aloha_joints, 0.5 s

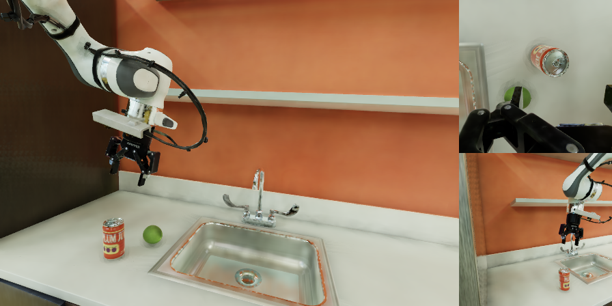R joints 6 -15 -3 -141 15 121 -10, 420 74 234, -10 22 -97, -4 97 23, 83. Camera -72 -363 427, 95 28 -17, 29 -95 6
[0.103, -0.262, -0.048, -2.459, 0.259, 2.106, -0.170, 0.99]

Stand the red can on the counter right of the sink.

[0.136, -0.208, 0.088, -2.588, 0.109, 2.373, 0.012, 1.00]
